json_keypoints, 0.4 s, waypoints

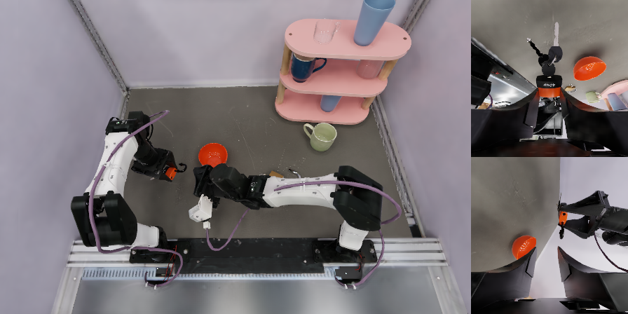R 209 162 167, 31 80 -51, 14 50 86, 47. L 225 266 158, 2 -12 -99, 94 -34 6, 42. Camera -162 18 949, 49 3 -87, 0 -100 -4
{"right": {"points": [171.7, 65.3, 228.1, 204.0, 145.0, 138.0, 213.1, 178.1, 195.3]}, "left": {"points": [223.1, 281.0, 276.6, 254.3, 255.5, 159.4, 195.9, 276.6, 155.8]}}

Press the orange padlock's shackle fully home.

{"right": {"points": [175.3, 70.4, 246.8, 211.4, 155.7, 163.4, 217.9, 185.1, 223.4]}, "left": {"points": [224.9, 280.8, 275.8, 236.2, 262.0, 157.4, 217.5, 268.9, 156.2]}}
